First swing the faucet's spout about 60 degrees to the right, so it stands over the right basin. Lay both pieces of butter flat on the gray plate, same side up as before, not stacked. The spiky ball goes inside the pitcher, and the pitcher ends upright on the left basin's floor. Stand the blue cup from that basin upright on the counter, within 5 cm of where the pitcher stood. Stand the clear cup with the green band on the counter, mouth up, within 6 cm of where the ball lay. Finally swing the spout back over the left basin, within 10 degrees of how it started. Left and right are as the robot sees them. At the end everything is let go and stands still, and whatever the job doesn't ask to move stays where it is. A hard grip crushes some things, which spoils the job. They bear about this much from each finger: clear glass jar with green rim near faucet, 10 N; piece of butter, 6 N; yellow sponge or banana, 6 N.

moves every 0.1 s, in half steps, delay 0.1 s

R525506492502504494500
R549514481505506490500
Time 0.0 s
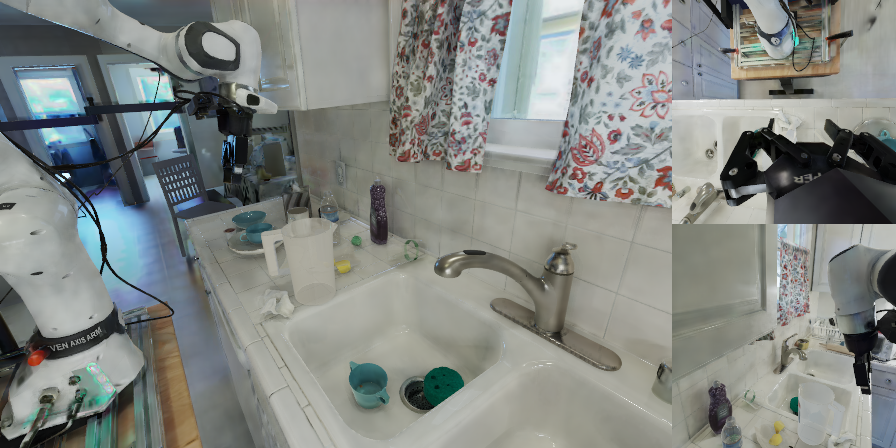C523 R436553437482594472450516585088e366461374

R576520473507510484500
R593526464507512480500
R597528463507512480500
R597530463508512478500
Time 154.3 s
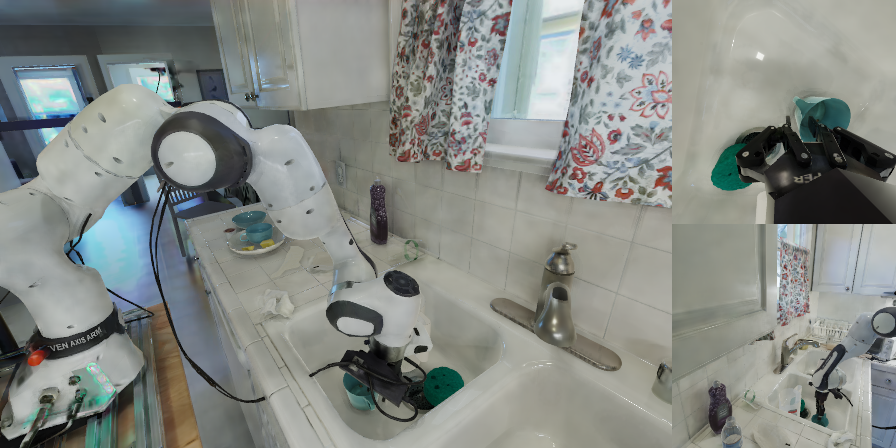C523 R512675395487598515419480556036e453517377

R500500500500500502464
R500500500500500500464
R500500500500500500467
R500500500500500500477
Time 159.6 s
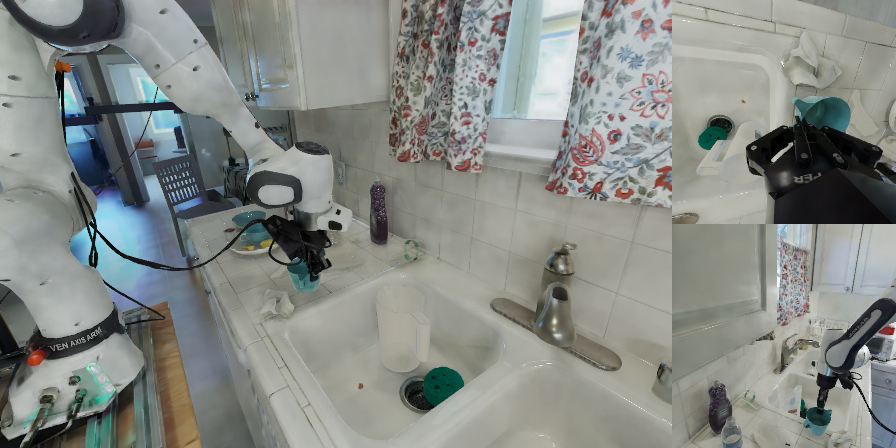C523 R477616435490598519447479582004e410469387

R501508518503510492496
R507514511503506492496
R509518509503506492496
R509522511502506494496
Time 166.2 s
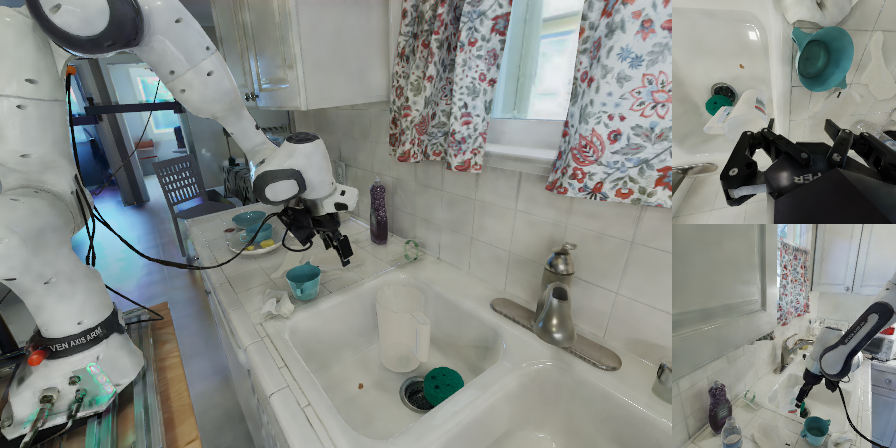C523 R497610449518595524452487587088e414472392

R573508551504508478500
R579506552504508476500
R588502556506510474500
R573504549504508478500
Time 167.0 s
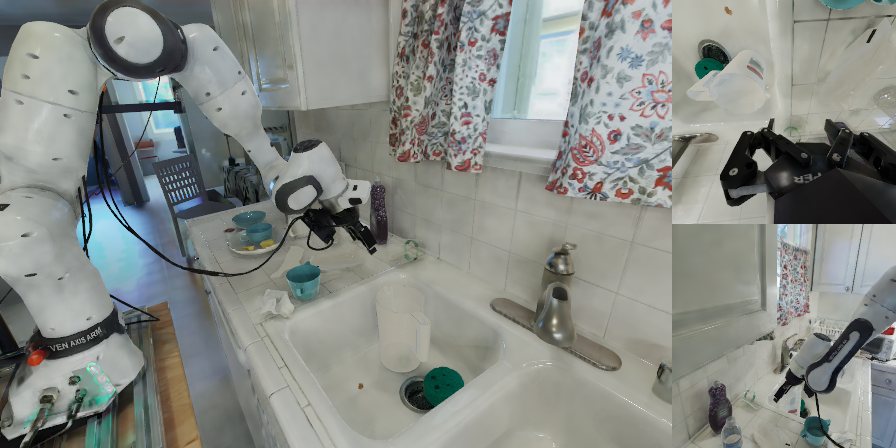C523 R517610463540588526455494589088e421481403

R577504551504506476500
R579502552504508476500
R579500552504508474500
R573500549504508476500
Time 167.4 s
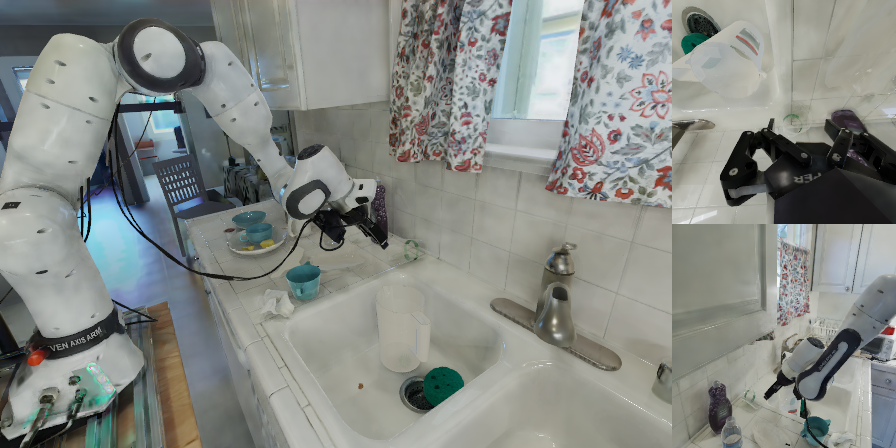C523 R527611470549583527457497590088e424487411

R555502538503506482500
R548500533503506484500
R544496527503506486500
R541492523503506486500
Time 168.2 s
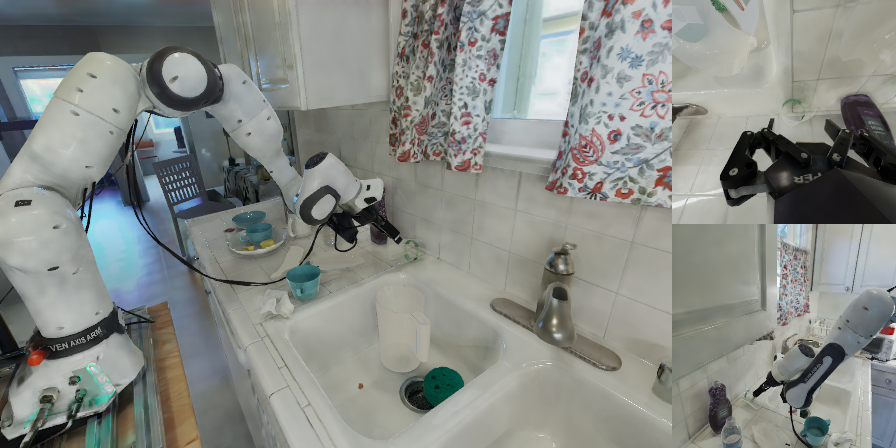C523 R537612476558577527459499591088e426496419

R527494520503504490500
R521492515503504490500
R515492513503504492500
R511492509502504494500
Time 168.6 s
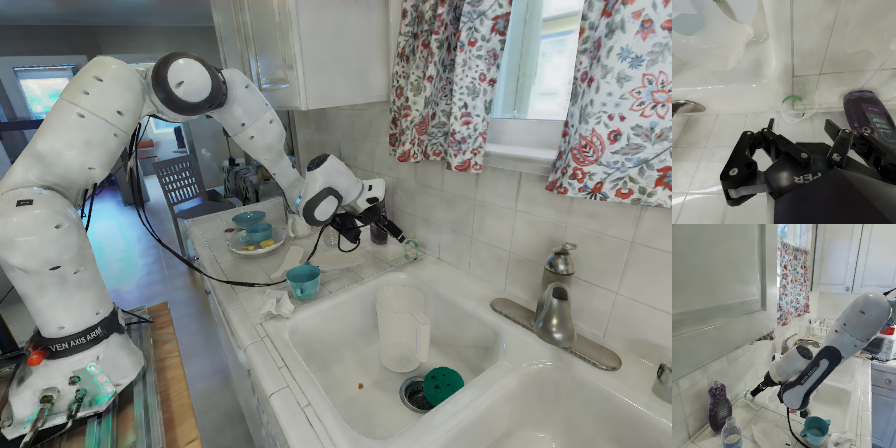C523 R539612478560575527460500592088e426498420

R510492507502504494500
R508492507502504494500
R508492507
R504494506
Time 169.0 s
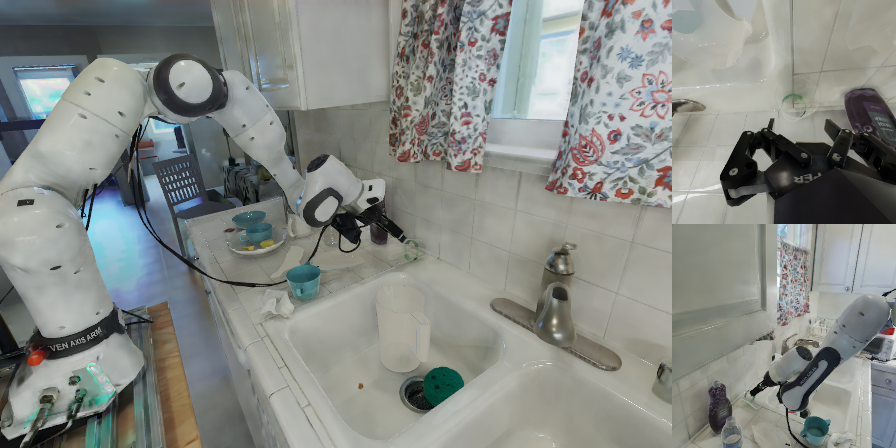C523 R540611478561574527461500592088e426499421

R502496506
R502498502
hold
R502500496
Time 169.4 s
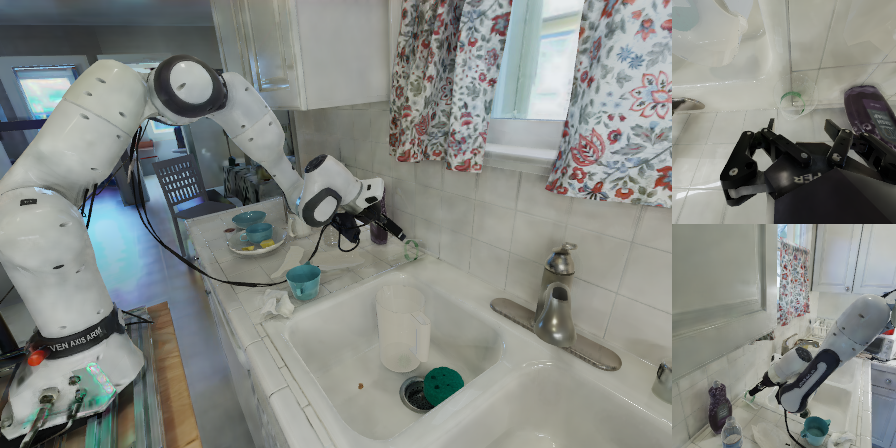C523 R540611479563573526461500592088e425499423

hold
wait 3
R516518505500498502500
R528534508
R533540510
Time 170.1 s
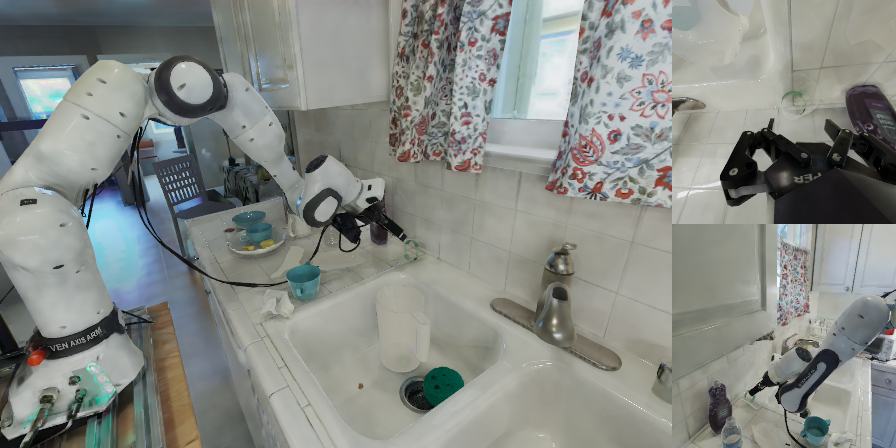C523 R541611479563573526462500592088e426501423

R535546512
R531542514
R527536518
R521528515
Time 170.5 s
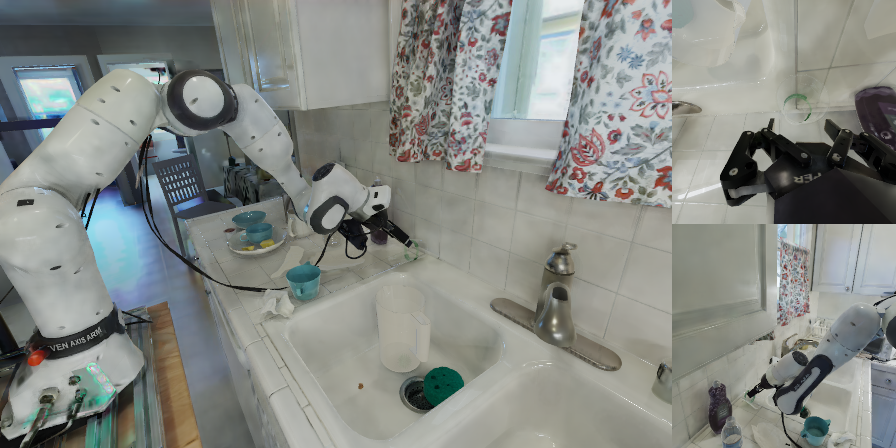C523 R545617479563573526462500593088e429506424

R517524515498496504500
R513520513498496504500
R511520511498496504500
R511522511498496504500
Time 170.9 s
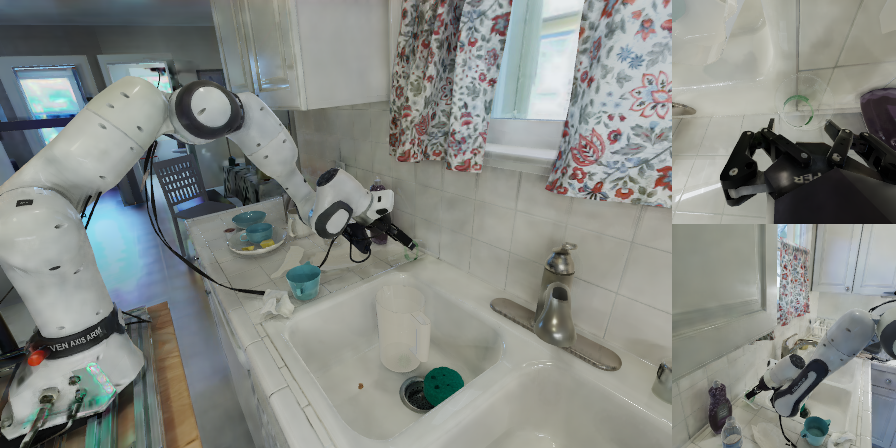C523 R548620481564572526462500592088e431510425

R511522509498496506500
R508518507498496506500
R506512506498496506500
R502508506498496506500
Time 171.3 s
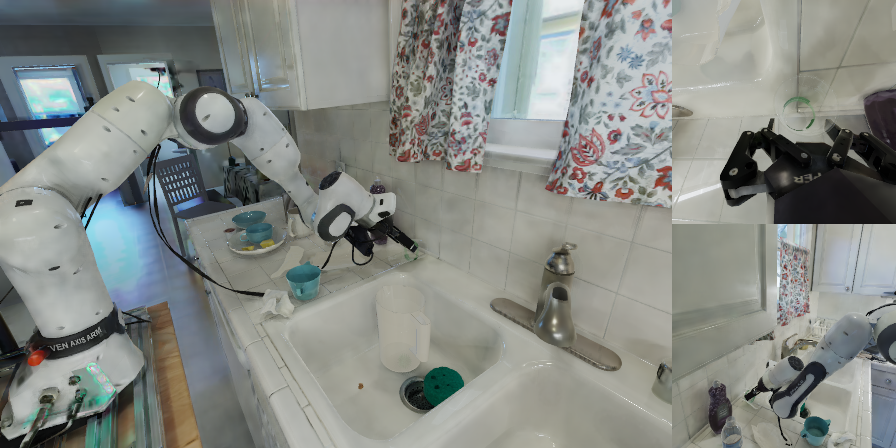C523 R549622481564572526462500593088e432513425

R500506506498496506500
R498506506498496506500
R498506504498496506500
R500504502498496504500
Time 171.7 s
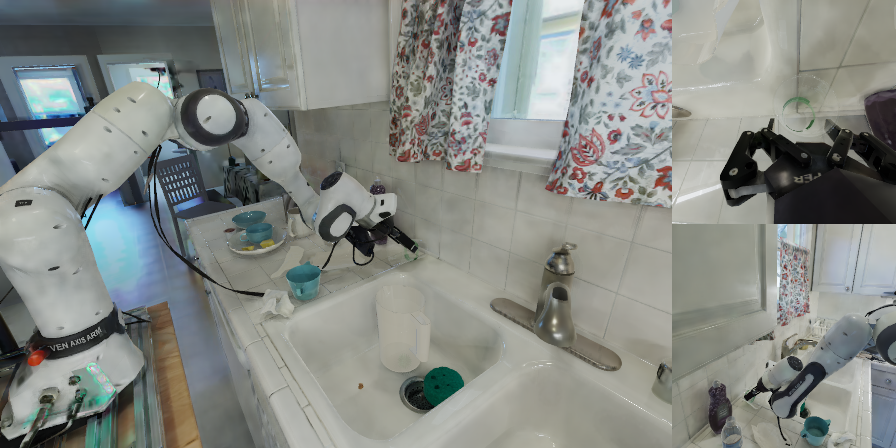C523 R549622482563573527462500592088e432513425

hold
hold
hold
R496498502
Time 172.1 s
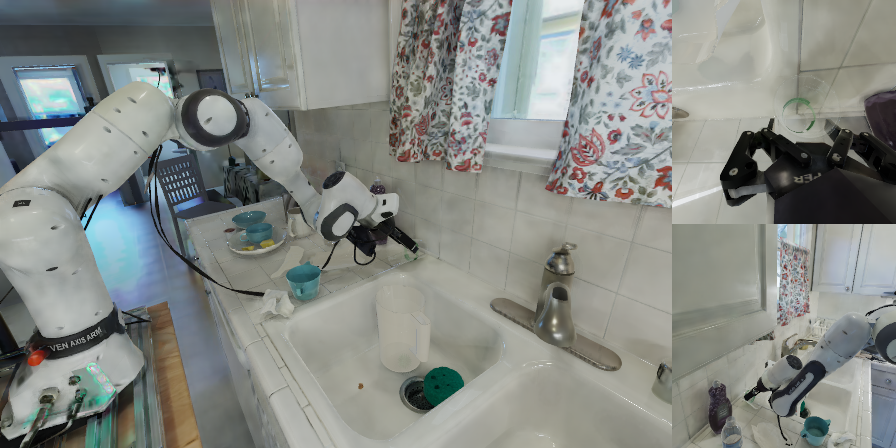C523 R550623482562574527461500592088e433513424

R496498502
hold
hold
hold
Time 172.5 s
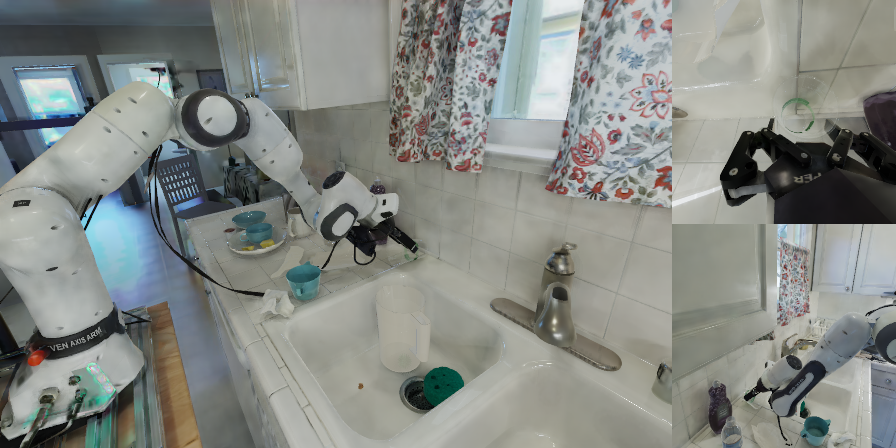C523 R549623482562574527460500592088e433513424

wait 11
R498500496
R498500496
R498500496500502500493
R498500496500502500493
R498500498500500500495
hold
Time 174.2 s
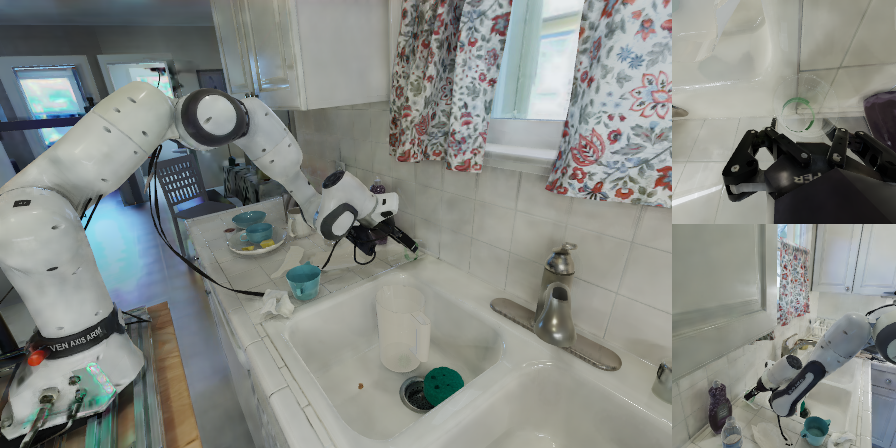C523 R549623482562574527460500592081e433513424

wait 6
R496504498
R492508495
R490510495500502500500
R490512495
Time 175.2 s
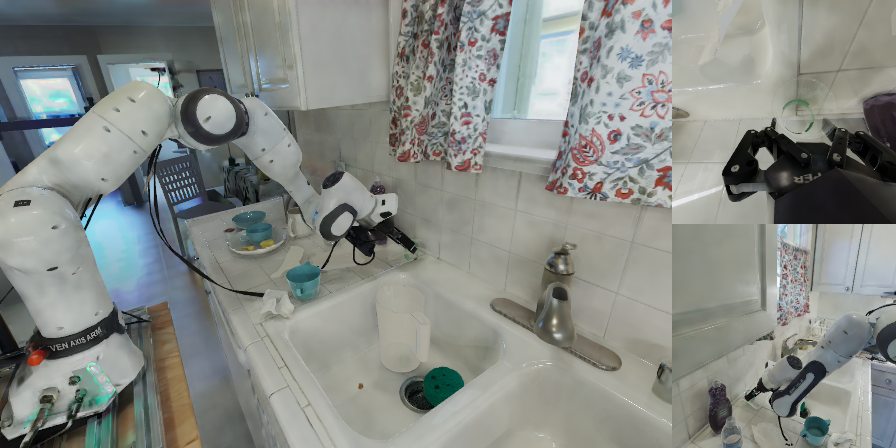C523 R548624481561574526460500592081e433513424

R492512497
R492512497
R490518497
R490522495
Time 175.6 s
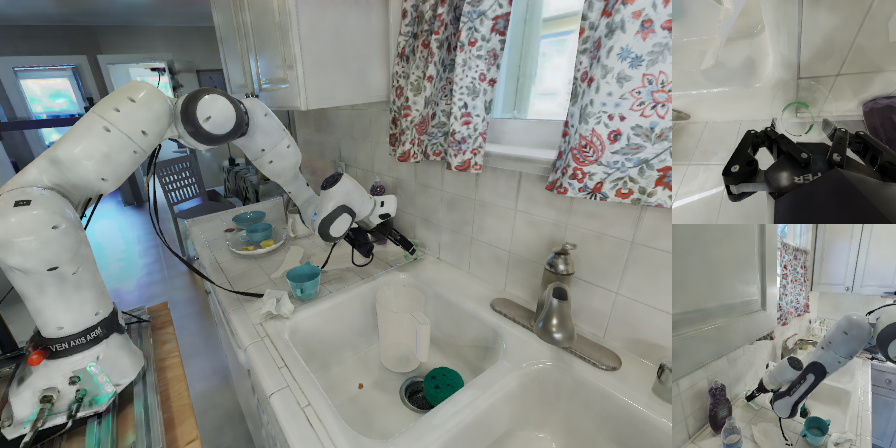C523 R548624481562574526461500592081e433513424

R490524495
R488528495
R486532495
R486536495
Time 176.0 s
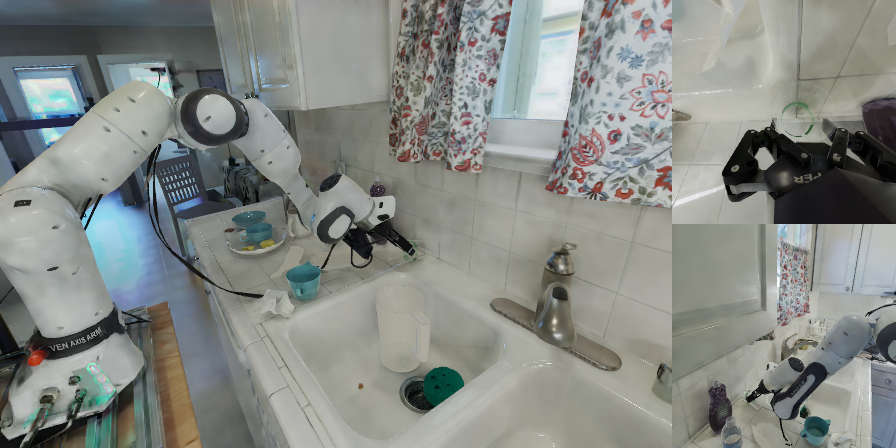C523 R547625481562574526461500592081e433513424

R484540495
R484546495
R484548493
R482552493
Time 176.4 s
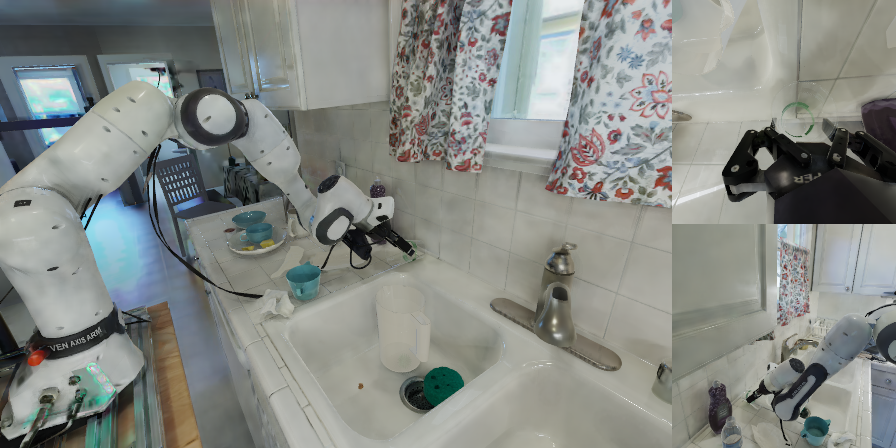C523 R547625481563573527461500592081e433513424

R480558493
R500500500500500500500
hold
hold
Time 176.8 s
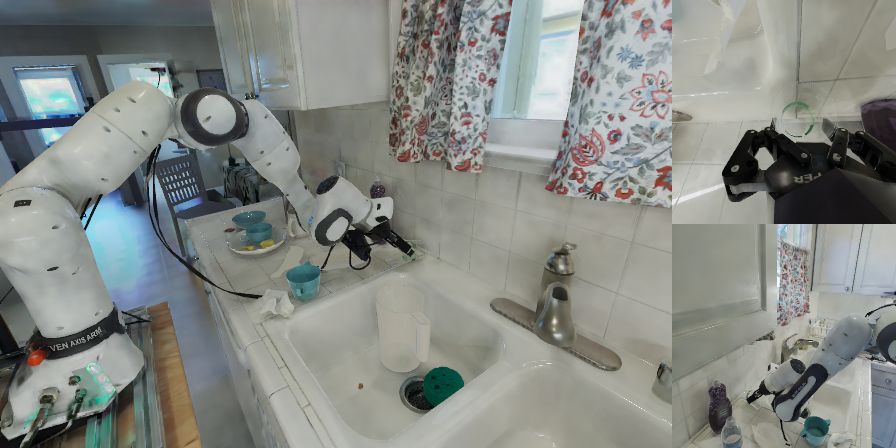C523 R546625480563573527461500592081e433513424

hold
R500488500
R500474500
R498458502
R496446500
R494458500
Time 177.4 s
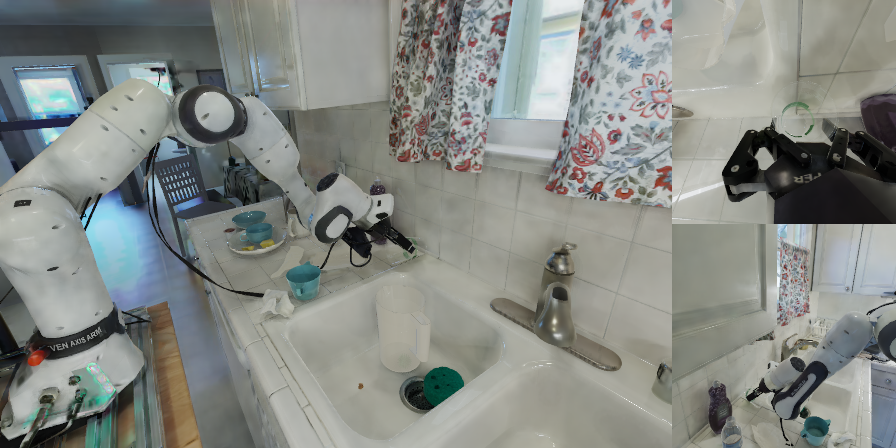C523 R547620481564572527461500592081e432510424

R494474498
R494490496
R494500496
R496504496
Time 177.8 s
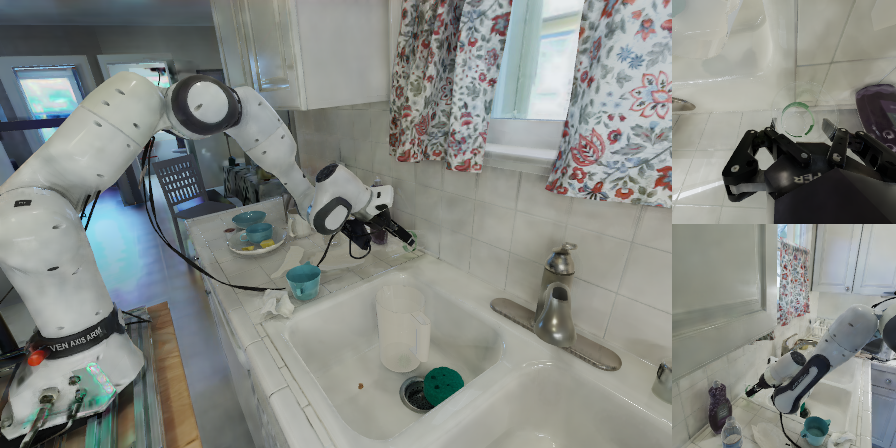C523 R547616481563572528460500592081e431507423

R498504498
hold
hold
hold
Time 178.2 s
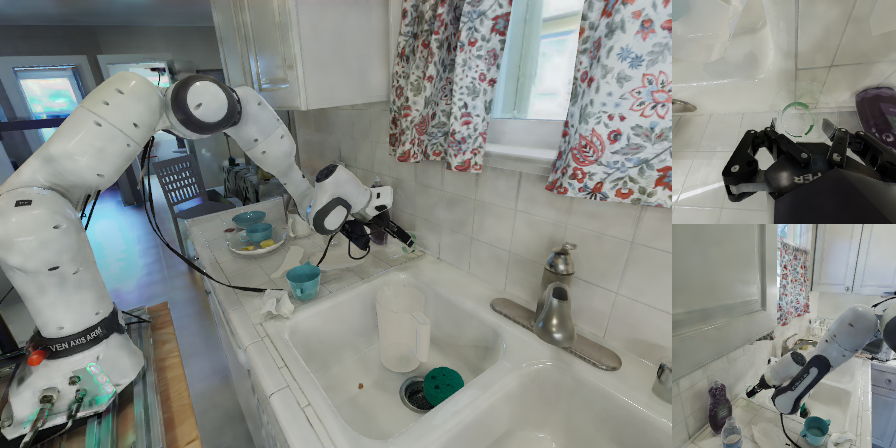C523 R546617480563573527460500592081e430507423

hold
hold
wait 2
R498494502504508506500
R496490500507514515500
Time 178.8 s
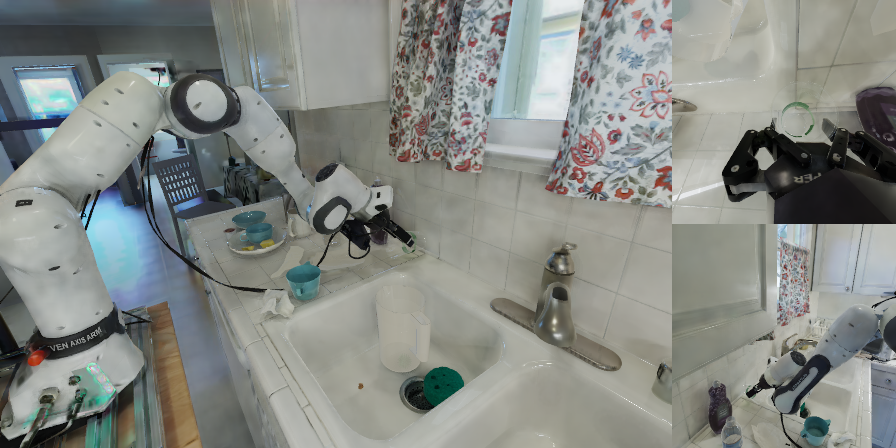C523 R546617480563573526461500592081e430506423

R478488496512524523500
R464486494518530529500
R451488487520536531500
R439492480520538533500
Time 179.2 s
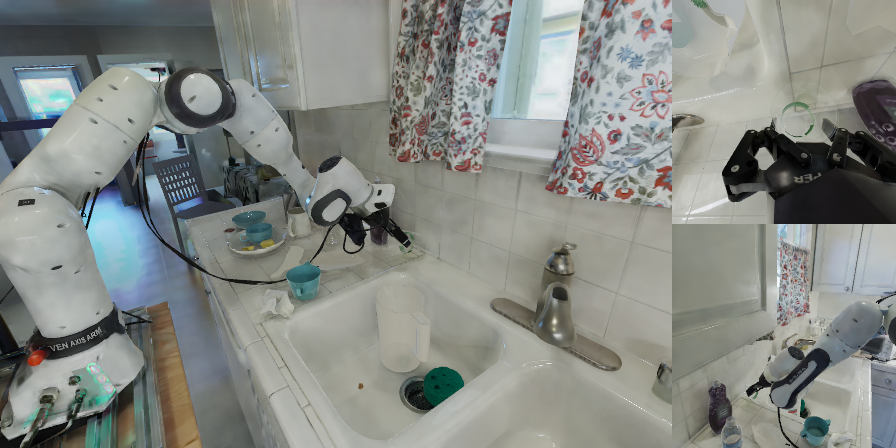C523 R543616480556579524473490596081e427503423

R434496475520540533500
R432496473520540535500
R432496471520540535500
R432494471522540536500
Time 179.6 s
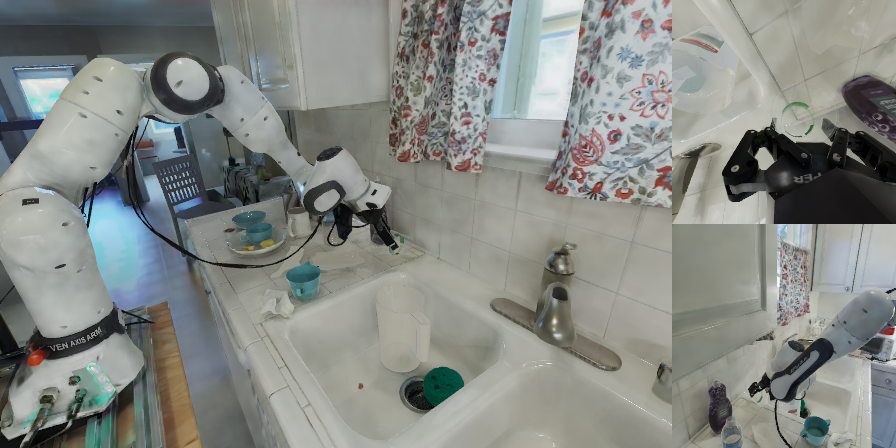C523 R534616477545586522495478597081e423497422

R434492471522540534500
R434492471520540533500
R435492477520540535500
R437492484520540535500
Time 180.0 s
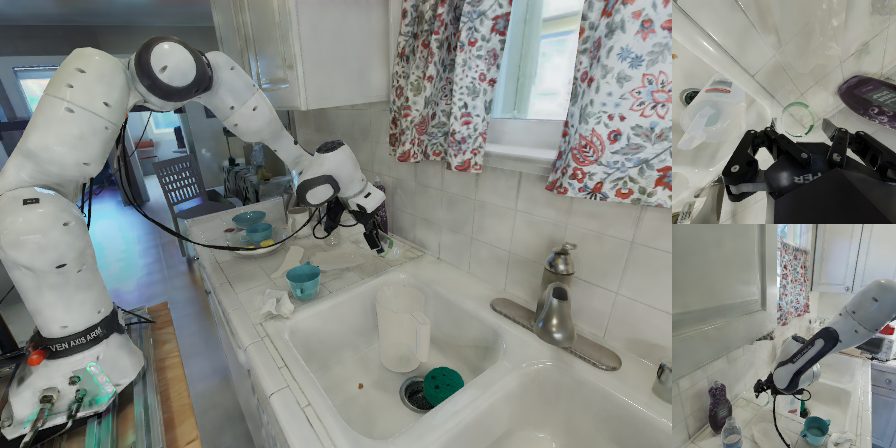C523 R525615474534591523518469594081e420491419

R444492492522540536500
R452492497520542533500
R460492505520542533500
R467494514520542533500
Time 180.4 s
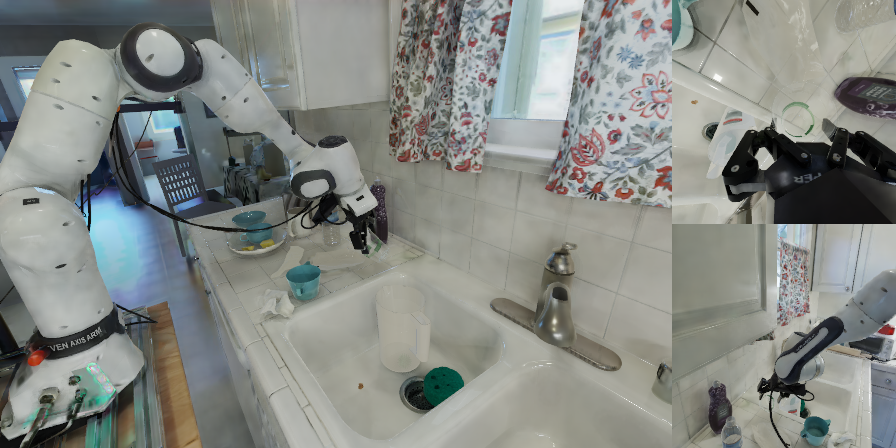C523 R517614474522594527541466585081e418487417

R474494522520542533500
R482494531520542535500
R491494543522542536500
R500494556522542534500
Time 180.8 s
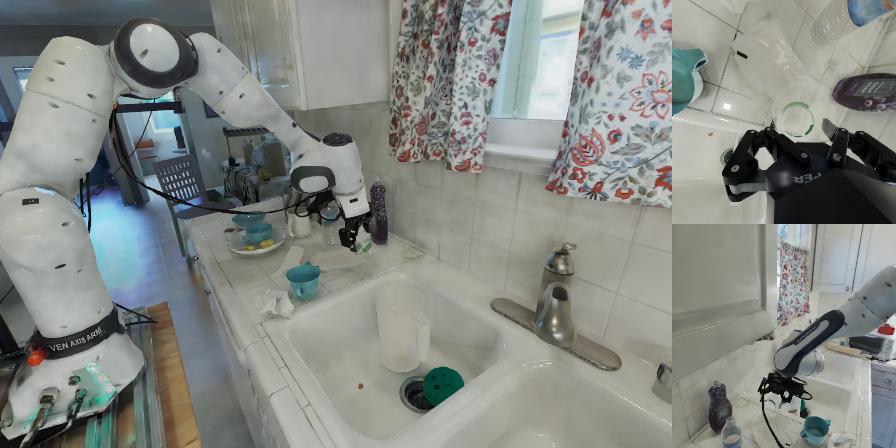C523 R510614477510594533562468572081e418486415

R508496563522542534500
R512500565520544533500
R517506567520544535500
R519512568518544535500
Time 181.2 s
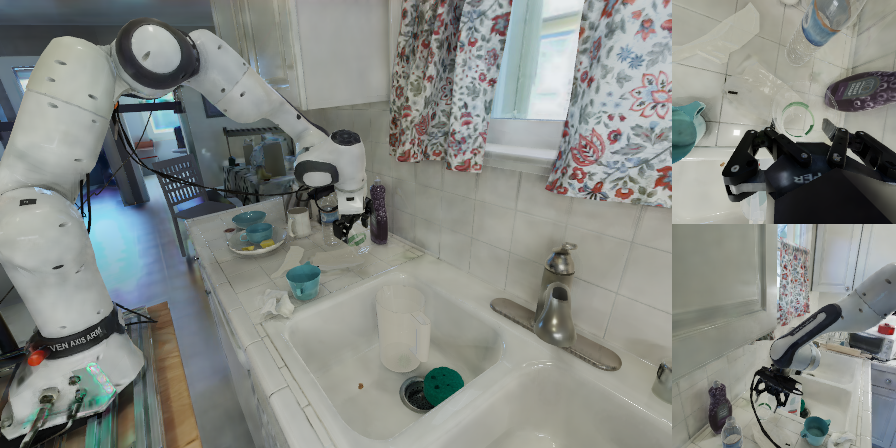C523 R507611485502591541577472557081e419486415

R521514568518544535500
R521516568518544535500
R521516568520544535500
R521516568520544535500
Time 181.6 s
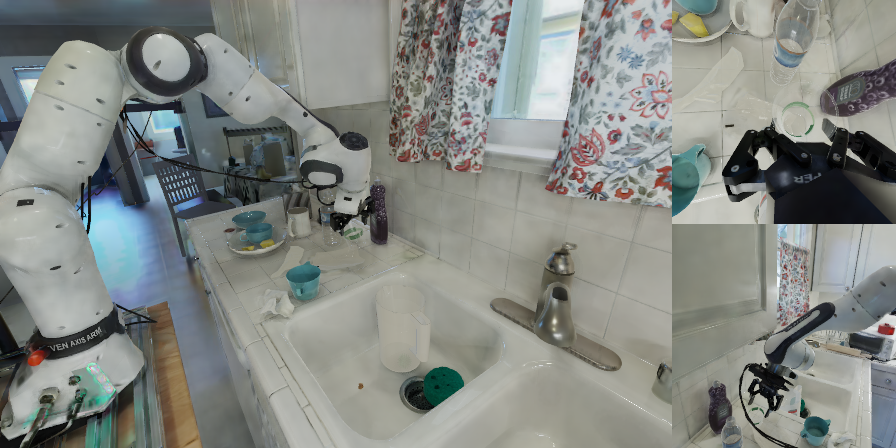C523 R506610495494586551592484537081e422489416

R524520562518540533500
R524526558516538533500
R525540542510530525500
R528550526507522517500
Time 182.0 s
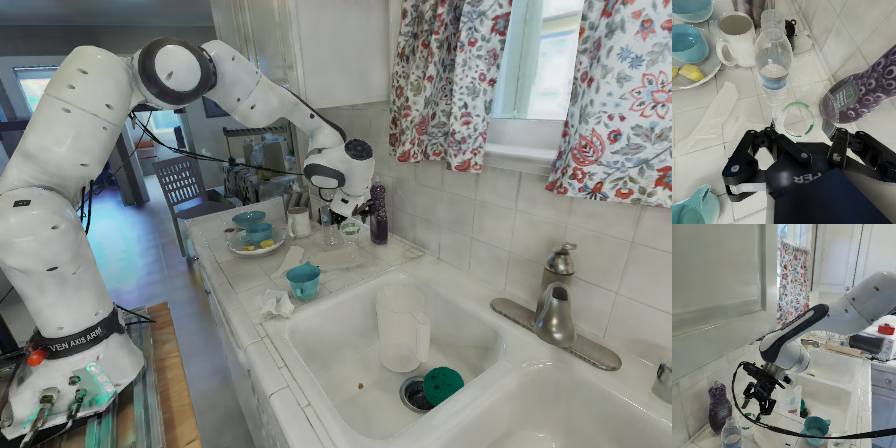C523 R505610503491581558597495522081e424492417

R529554514503514510500
R530552508502510506500
R530544506500510504500
R530540506500508502500
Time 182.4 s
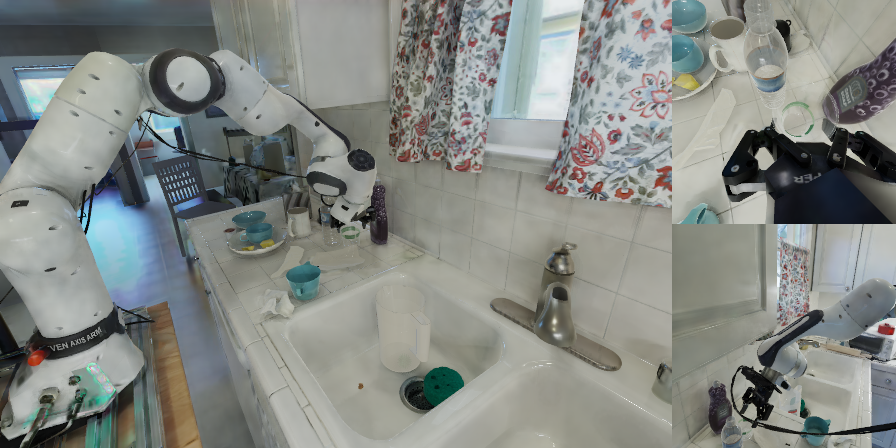C523 R505615505489579560598500518081e427496418

R528538506500508500500
R530534504500508500500
R530534502500508500500
R532532502500508500500
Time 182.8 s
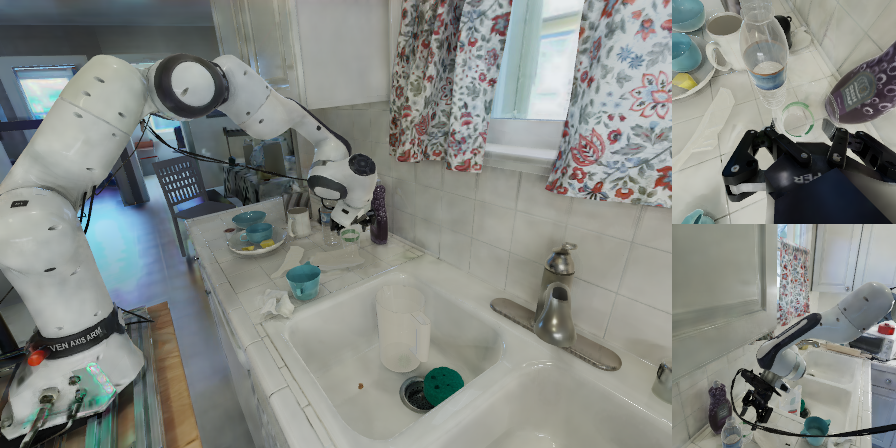C523 R504618505489579560598501518081e428498419

R532530502500508498500
R530526502500508498500
R530524502500508498500
R530522500500508498500
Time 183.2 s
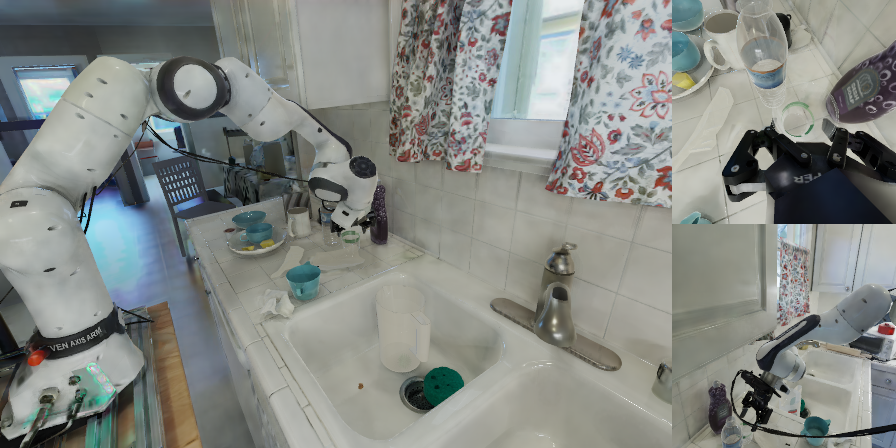C523 R504619505488579560598501517081e428499419

R532522500500508498500
R532522500500506498500
R528520500500506498500
R520516499
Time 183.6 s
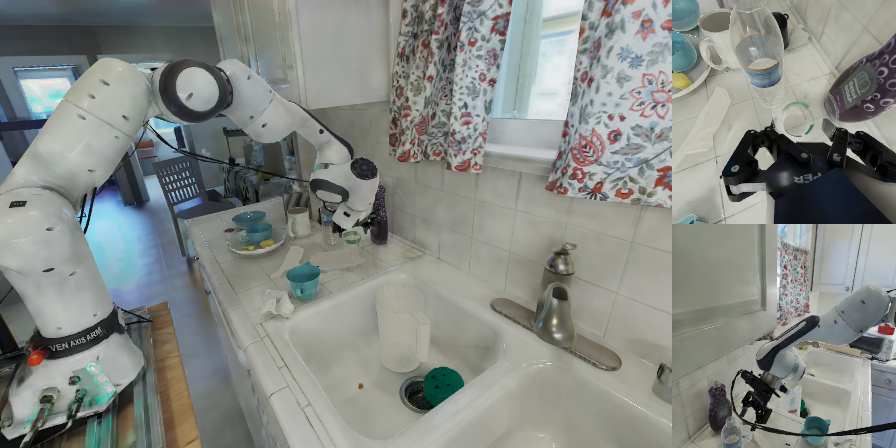C523 R507621505490579561599501516081e429500419

R510510501
R502504502
hold
R498494502
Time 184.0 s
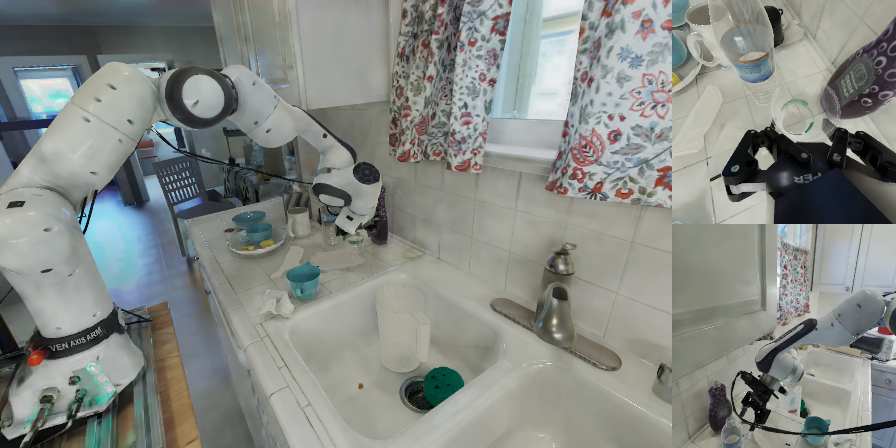C523 R508622505491579561599500514081e431502419

R498494498
R496496496
R496498496
R496498496
R496498496
R496498496
R496498496
R496498496
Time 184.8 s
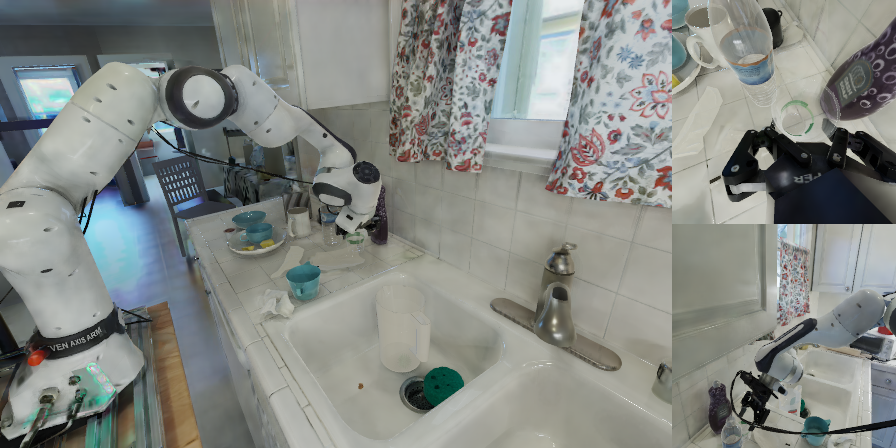C523 R509622506491578561599500514081e431502419

R496498496
R496498496
R496498496
R496498496
R496498496
R494498498
R494500498
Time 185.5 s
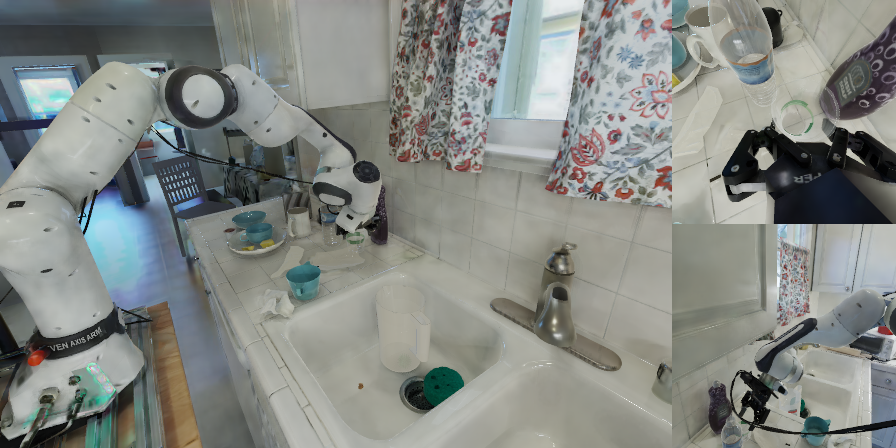C523 R509622505491579561599500514081e431502419

R494500498
hold
hold
hold
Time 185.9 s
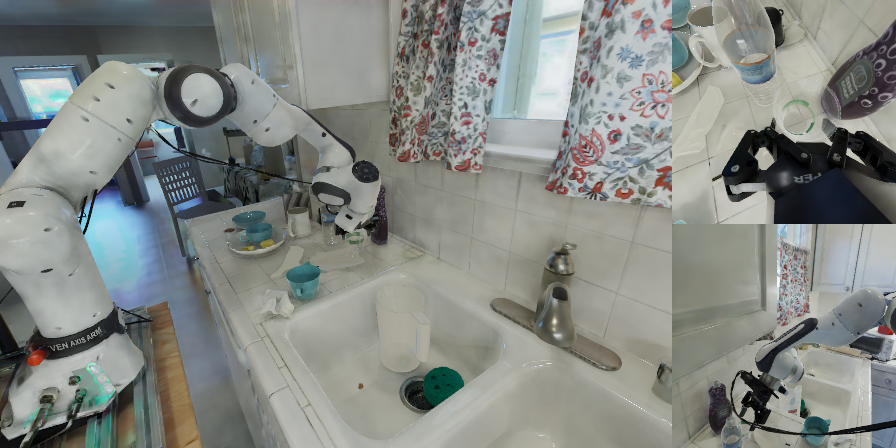C523 R508622505491579561599501514081e430502419

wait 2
R502500502500500500507
R502500502500500500507
R502500502500500500505
hold
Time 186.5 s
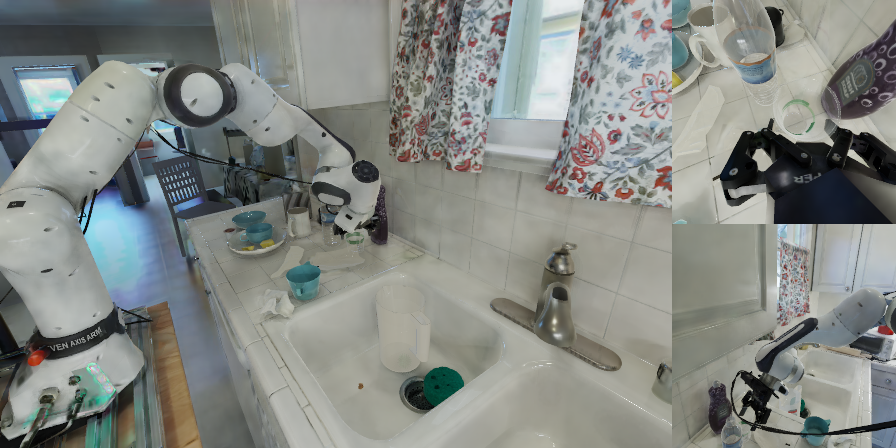C523 R508622505491579561599501514088e430501419

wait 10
R506494476
R510488449
R512460417
R508434390
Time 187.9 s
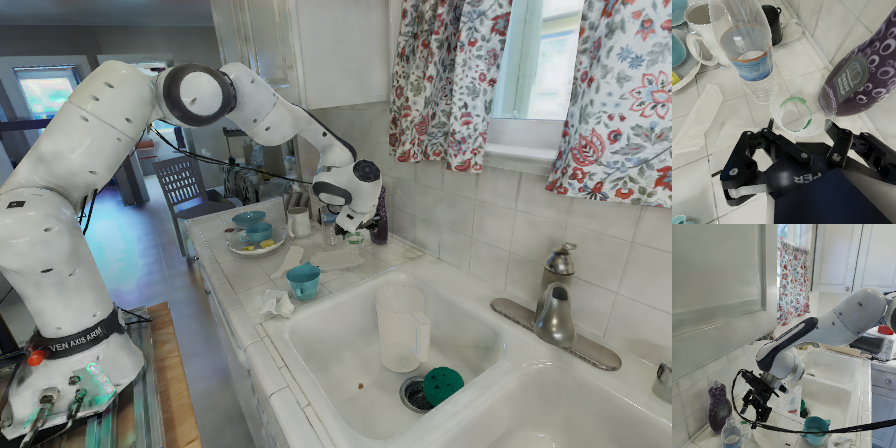C523 R511621501492580560599500513088e430499417

R504424384500488496500
R500424388499478490500
R495438405497474488500
R494454411493466483500
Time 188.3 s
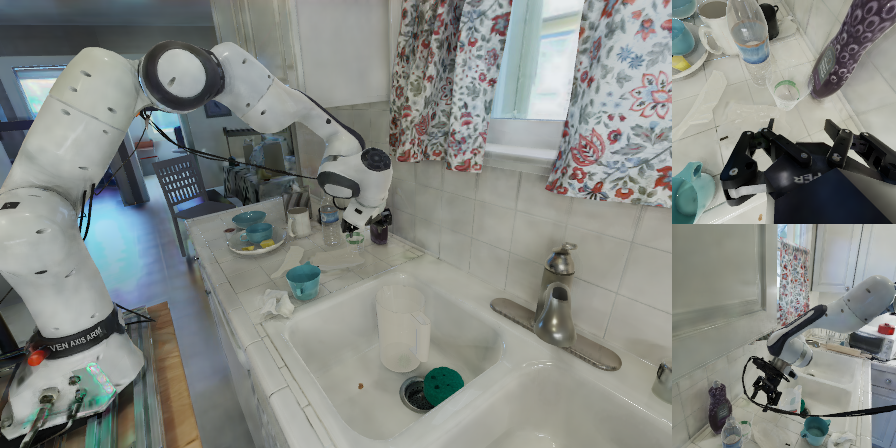C523 R516610485493581558598496517088e429493410

R498466414491460479500
R495478431493466483500
R501480430495464482500
R505480424493462479500
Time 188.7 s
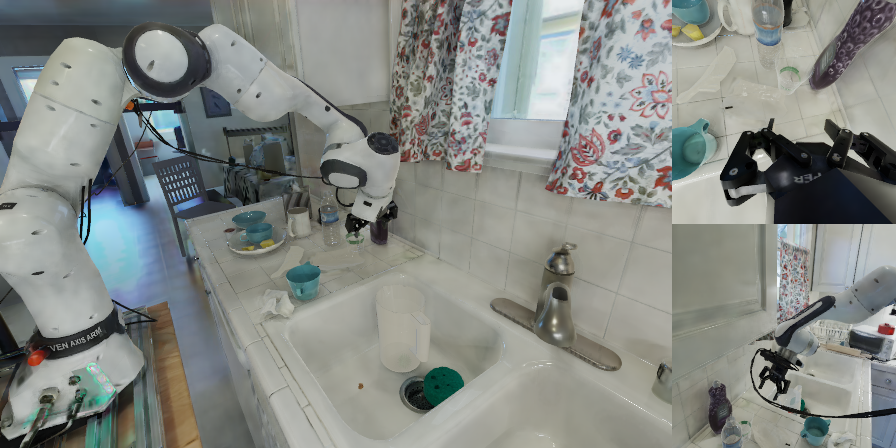C523 R519606475493585552594488532088e428488406

R503482434495466484500
R507480426495464484500
R510478420493462481500
R509480426495464482500
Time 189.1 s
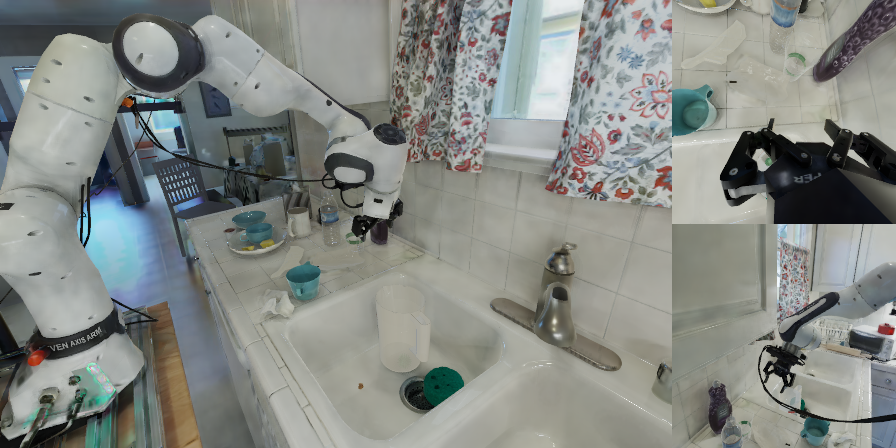C523 R522604466494588548587482545088e428486403

R512480421495464482500
R512480419495464482500
R510482418493464483500
R512482415493464483500
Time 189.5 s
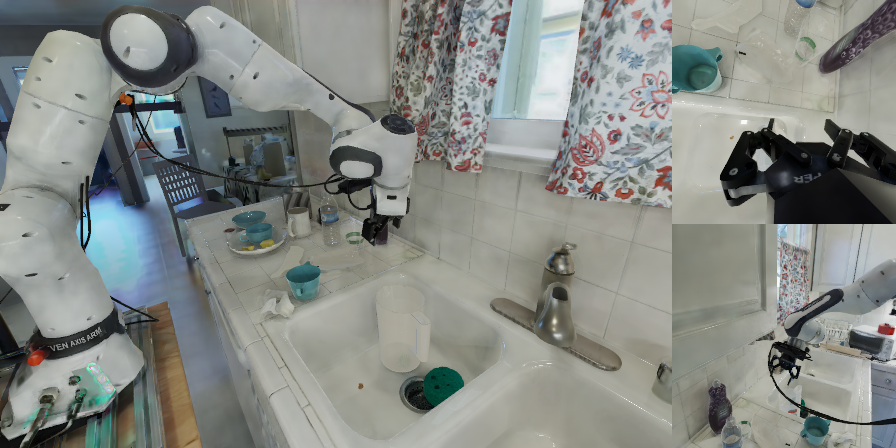C523 R528600453496591542576475560088e428485399

R514482413493464481500
R516482413495464482500
R516484411495464482500e494486477
R516484409495462482500e496488478
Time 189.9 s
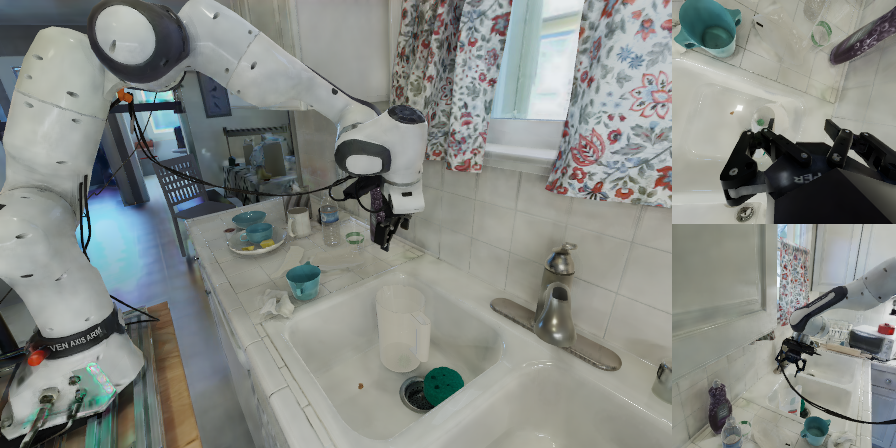C523 R533598439500593537564471572088e428483396

R516486409493462481500
R506490436495470488500
R508490438495470488500
R511490435495468488500
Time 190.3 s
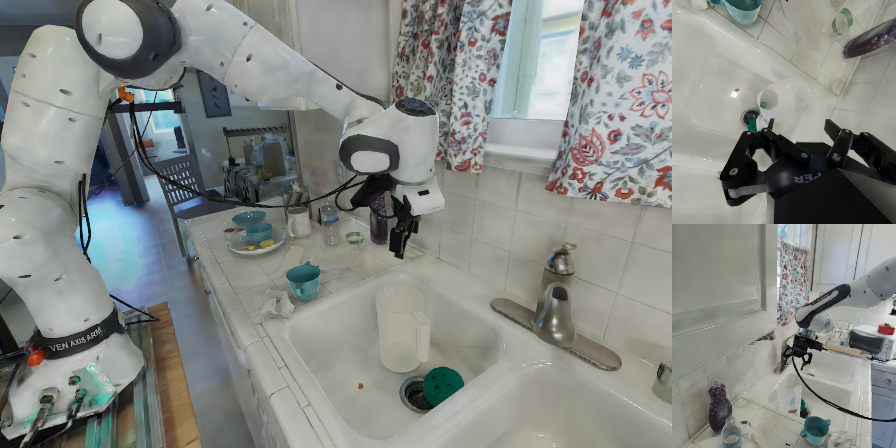C523 R537596427503594533551470581088e428482393

R518488421495466484500
R515488435497472488500
R519488431497472486500
R523486429495468484500
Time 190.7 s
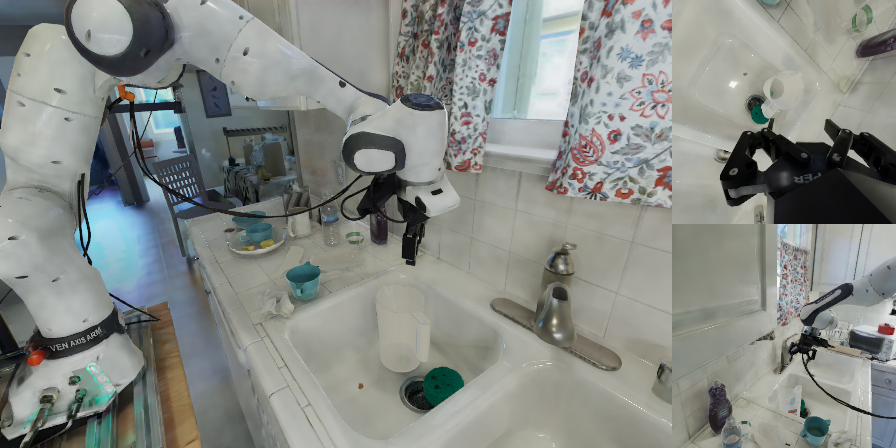C523 R540594417506595531540470586088e428482391

R528486422493466481500
R524488440495472486500
R529488436495472484500
R533488432495470482500
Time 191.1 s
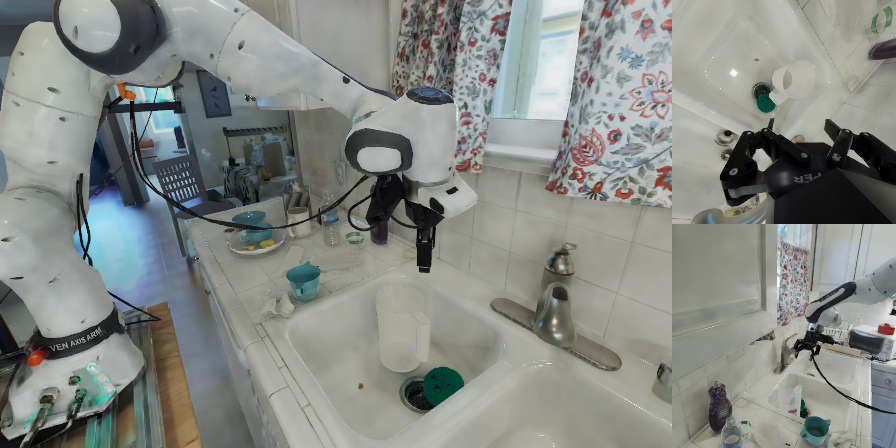C523 R543593407509596528528471591088e428481388

R537488422493466479500
R533490436495472484500
R537492432493472481500
R539492431493468479500
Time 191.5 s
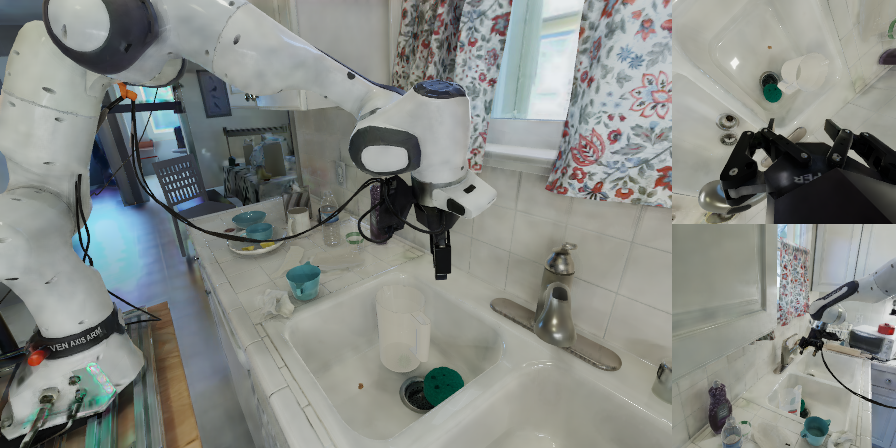C523 R547590395513596526514472595088e429481384

R545492423492466477500
R538496441493472481500
R541496437493472481500
R545498433491468479500
